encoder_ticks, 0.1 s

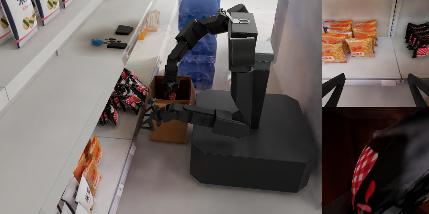R joints -54 40 94 -93 -45 27 62, 344 -171 275, 1 1 -100, 100 1 1, 44. L joints -5 -4 2 104 4 -1 -33, 437 232 363, 91 1 -41, 0 -100 -1, 100. Camera 155 1563 1371, 12 -82 -56, -99 -14 0
1435,2501,3114,994,1537,2352,2754,44,1991,1998,2066,3232,2092,2040,1671,100

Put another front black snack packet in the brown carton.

1468,2479,3129,1057,1571,2349,2709,41,1992,1996,2067,3235,2094,2040,1667,99
